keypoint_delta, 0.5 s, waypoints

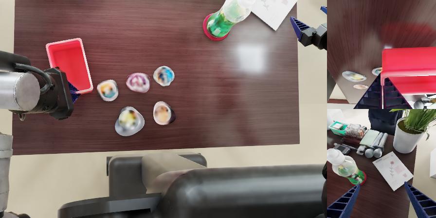R 487 628 282, -26 62 74, 94 -2 35, 91. L -88 803 88, 33 94 8, -25 0 97, 5. Camera 865, 18 98 6, 98 -18 0

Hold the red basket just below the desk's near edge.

R471524472510513487487514486 L551498504509500482499500490
